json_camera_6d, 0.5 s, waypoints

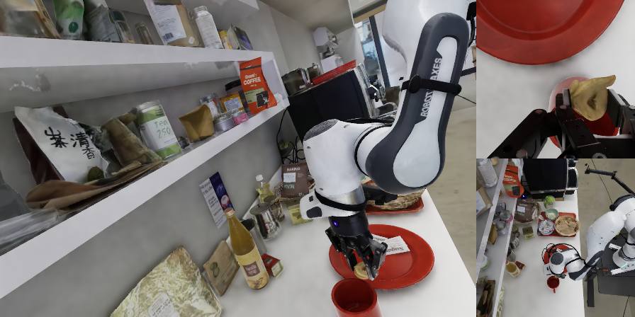R 281 251 519, 36 91 22, 48 2 -88, 41. Camera 548, -36 -91 -21
{"arm": {"position": [0.281, 0.251, 0.519], "rotation": [0.802, -0.417, 0.427, 0.478, 0.022, -0.878], "gripper": 0.041}}

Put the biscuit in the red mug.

{"arm": {"position": [0.252, 0.269, 0.503], "rotation": [0.857, -0.409, 0.313, 0.368, 0.061, -0.928], "gripper": 0.000}}
